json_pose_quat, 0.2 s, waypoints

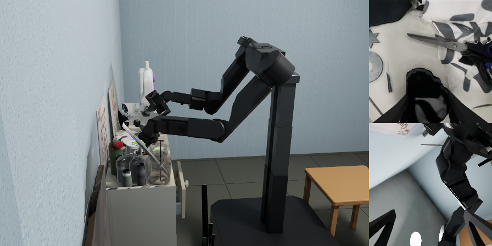R 503 -121 205, 9 98 17, -56 19 -81, 98. L 583 -17 24, 38 -35 -86, -65 -76 2, 47. Camera 565 1784 804, -10 -93 -34, -99 11 0
{"right": {"position": [0.503, -0.121, 0.205], "rotation": [0.739, -0.605, 0.221, 0.196], "gripper": 0.098}, "left": {"position": [0.583, -0.017, 0.024], "rotation": [0.102, 0.906, -0.329, 0.245], "gripper": 0.047}}

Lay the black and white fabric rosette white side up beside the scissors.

{"right": {"position": [0.503, -0.120, 0.205], "rotation": [0.741, -0.604, 0.221, 0.194], "gripper": 0.100}, "left": {"position": [0.585, -0.012, 0.021], "rotation": [0.096, 0.906, -0.329, 0.247], "gripper": 0.030}}
